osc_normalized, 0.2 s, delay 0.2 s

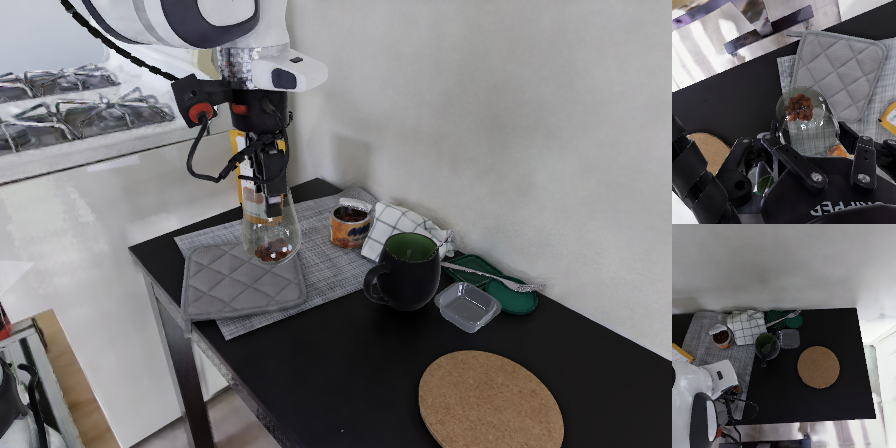R 401 69 203, -1 -3 -100, 34 94 -3, 74. Camera 105 -422 517, 56 64 -53, 76 -65 1

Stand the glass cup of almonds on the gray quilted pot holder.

[-0.007, 0.138, -0.195, -0.003, -0.001, 0.085, 0.20]
